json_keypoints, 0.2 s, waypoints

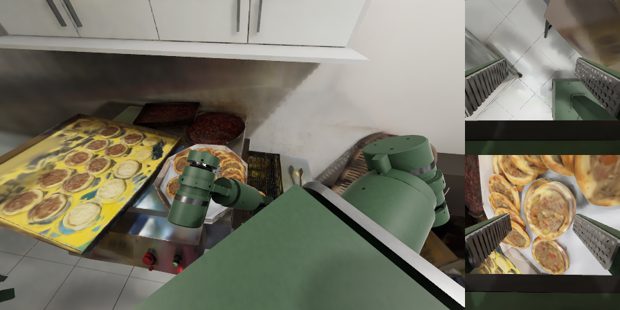R 464 -170 302, 53 -18 -83, -79 27 -56, 81. L 446 430 268, 30 -2 -95, -1 -100 2, 85. Base. Head -36 45. Camera 99 -35 792, 57 -42 -71, -59 -81 0
{"right": {"points": [400.6, -147.6, 401.8, 503.7, -183.0, 330.5, 424.1, -156.1, 274.0]}, "left": {"points": [409.5, 432.6, 382.6, 445.5, 377.5, 269.3, 446.1, 482.7, 267.2]}, "base": [0.0, 0.0, 0.000], "head": [-0.627, 0.784]}

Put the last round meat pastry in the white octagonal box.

{"right": {"points": [400.8, -146.4, 404.8, 506.3, -182.3, 335.9, 424.3, -154.8, 276.2]}, "left": {"points": [409.6, 432.9, 382.3, 445.5, 377.8, 269.0, 446.1, 483.0, 266.9]}, "base": [0.0, 0.0, 0.001], "head": [-0.623, 0.784]}
